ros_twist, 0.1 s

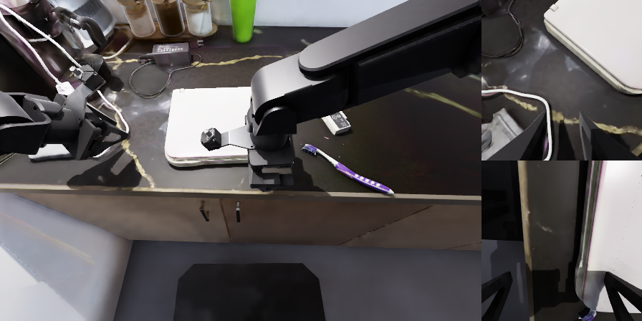R 423 -17 43, 0 0 -100, 100 5 0, 100. L 489 278 68, 53 -33 -78, -66 -74 -14, 35. Base. Camera 218 26 407, 50 0 -86, -1 -100 -1

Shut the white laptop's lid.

right_twist: {linear: {x: 0.000, y: 0.004, z: 0.000}, angular: {x: 0.00, y: 0.00, z: 0.00}}
right_gripper: {position: 0.100}
left_twist: {linear: {x: 0.051, y: 0.024, z: -0.008}, angular: {x: -0.07, y: -0.15, z: -0.16}}
left_gripper: {position: 0.036}
cmd_vel: {linear: {x: 0.000, y: 0.000}, angular: {z: 0.00}}
